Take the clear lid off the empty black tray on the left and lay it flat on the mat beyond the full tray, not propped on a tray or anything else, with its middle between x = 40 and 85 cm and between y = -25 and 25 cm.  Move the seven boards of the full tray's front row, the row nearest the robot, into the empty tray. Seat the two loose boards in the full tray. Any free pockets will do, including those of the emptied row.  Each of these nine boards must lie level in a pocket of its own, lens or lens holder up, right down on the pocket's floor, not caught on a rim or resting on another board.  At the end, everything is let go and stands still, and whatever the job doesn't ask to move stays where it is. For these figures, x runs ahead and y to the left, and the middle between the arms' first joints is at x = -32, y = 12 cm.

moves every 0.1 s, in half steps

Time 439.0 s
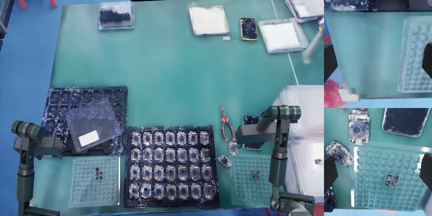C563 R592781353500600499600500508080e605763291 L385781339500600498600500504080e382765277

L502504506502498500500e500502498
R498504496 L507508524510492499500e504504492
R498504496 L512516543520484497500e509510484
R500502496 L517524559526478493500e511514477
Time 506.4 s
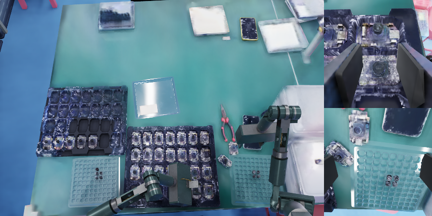C563 R592781353500600499600500508080e605763291 L539798310565576500500500400031e423768266

L500500500
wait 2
L500512500
L498524500
L496518498
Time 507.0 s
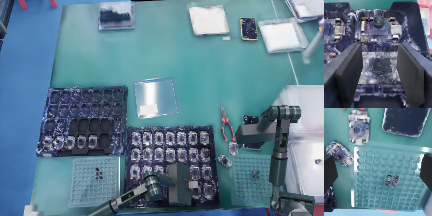C563 R592781353500600499600500508080e605763291 L538801311565576500501500400031e422769266

L498512498
L500518500
L500514502
L498510502
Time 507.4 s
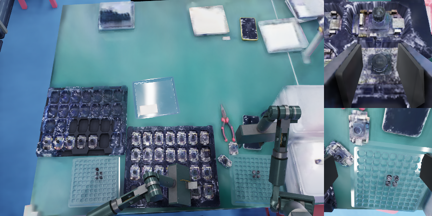C563 R592781353500600499600500508080e605763291 L538803311565576500501500400031e422769265

L498504502500500500478
L500500500500500500478
L500500500500500500493
L500502500500500500494
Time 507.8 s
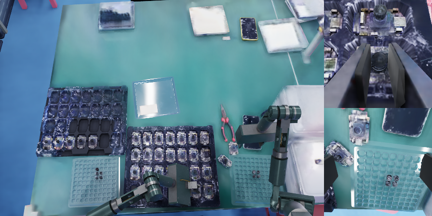C563 R592781353500600499600500508080e605763291 L538804311565576500501500400015e421769265

L500500500500500500494
L500500500500500500494
L500488500
L500476498500500500504
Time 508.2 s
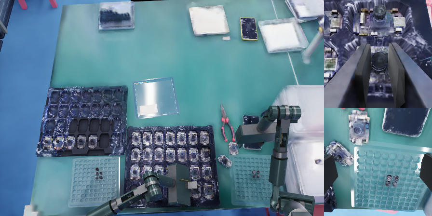C563 R592781353500600499600500508080e605763291 L538803311565576500501500400015e421769265

L502478500500500500490
L502478500
L502474498500502500504
L502480498
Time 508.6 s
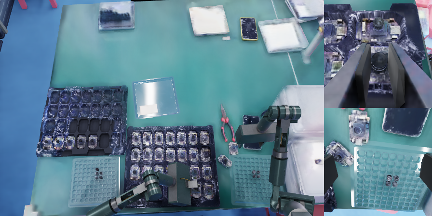C563 R592781353500600499600500508080e605763291 L538799311564577500500500400015e422768266

L500480500500500500490
L500474500
L502482500500500498504
L502494500
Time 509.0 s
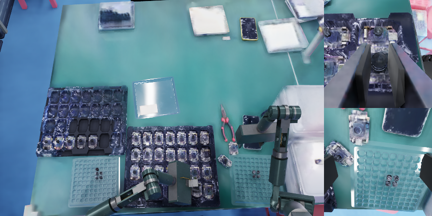C563 R592781353500600499600500508080e605763291 L538794311565576500500500400015e423768267

L500500500500500500490e494498508
Le494498508
L498500500500500500504
hold
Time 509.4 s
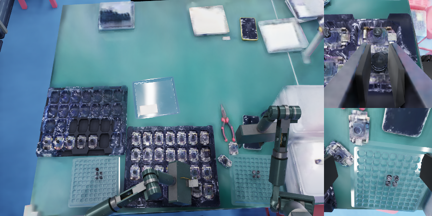C563 R592781353500600499600500508080e605763291 L538794310565576500500499400015e423768268

L500500500500500500490
hold
L500500500500500500504
hold
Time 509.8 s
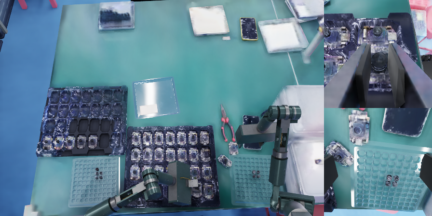C563 R592781353500600499600500508080e605763291 L538794310564576500500499400015e423768268

L500500500500500500490
L473502517498498502490e486502505
L405498559496498504504e449506517
L334484599496498502500e410506529
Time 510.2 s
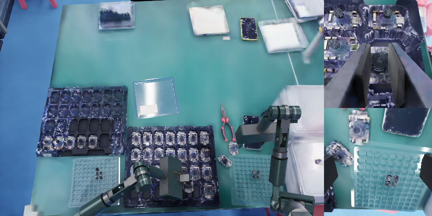C563 R592781353500600499600500508080e605763291 L524793318564577497500497400015e416768270

L299462615500498500490e392502534
L308444606506498498490e398494532
L374452565506498498504e433492520
L446482527e471496508
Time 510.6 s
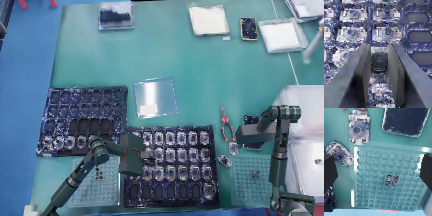C563 R592781353500600499600500508080e605763291 L491784336564577500501499400015e398768276

L492496506502500500490
hold
L500500500500500500504
hold
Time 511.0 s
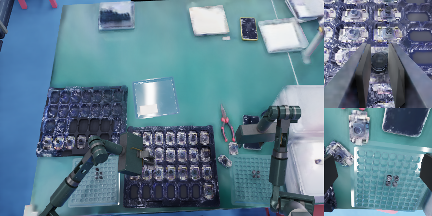C563 R592781353500600499600500508080e605763291 L491784336564577500501499400015e397767276

L500500500500500500490
L485508509500500502504e492498504
L446530535498502506500e473494511
L396550564498502508490e451488519
